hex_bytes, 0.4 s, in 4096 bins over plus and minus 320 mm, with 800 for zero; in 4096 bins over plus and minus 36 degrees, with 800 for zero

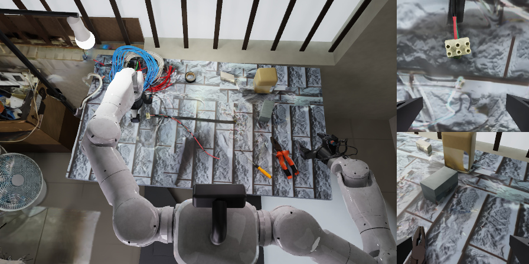R 464 1128 367, -30 60 74, 92 0 38, 89. L -283 1236 534, -9 99 -9, 8 -8 -99, 89. Camera 1292, 0 94 34, 100 0 0

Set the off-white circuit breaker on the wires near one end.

80080080080080080001566A86A76B7EBA289BB006
